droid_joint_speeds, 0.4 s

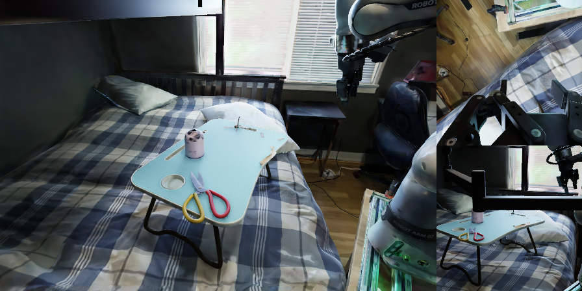R joints -11 -44 -3 -142 -18 92 -6, 264 -146 476, -19 -23 -95, 8 97 -25, 65. Camera 144 684 734, 55 -65 -52, -77 -64 0

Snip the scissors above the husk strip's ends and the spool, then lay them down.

[0.19, 0.02, 0.23, -0.08, 0.47, 0.20, 0.38, 0.68]
